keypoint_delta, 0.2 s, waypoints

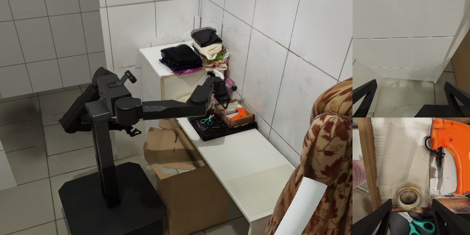R 293 1140 1803, 23 97 9, 36 0 -93, 58. L -278 1443 1977, 72 52 46, 45 15 -88, 100. Base. Camera 1239, 0 56 83, 100 0 0

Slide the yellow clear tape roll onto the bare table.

R502500501505499496501499504 L500500500 B500500500
